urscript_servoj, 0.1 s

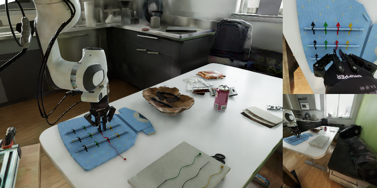R joints 12 24 18 -140 -24 164 128, 392 264 37, 1 1 -100, 97 24 1, 20. Camera 277 -510 572, 32 84 -44, 93 -36 0
servoj([0.2077, 0.4111, 0.3177, -2.4518, -0.4241, 2.8543, 2.2290])
rq_move(197)

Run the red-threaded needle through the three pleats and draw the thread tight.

servoj([0.2091, 0.3874, 0.3561, -2.4391, -0.3944, 2.8017, 2.2338])
